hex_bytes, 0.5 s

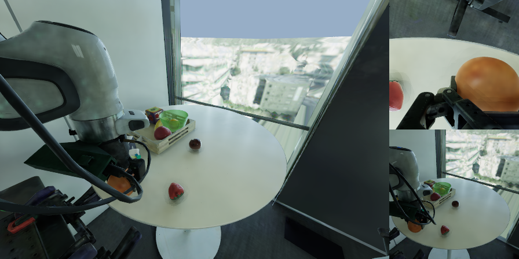R -184 320 240, 0 100 -1, -98 0 21, 69. Camera 377, 2 50 87, 100 -3 0

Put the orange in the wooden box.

62F8C54C18007FB7FFAC5
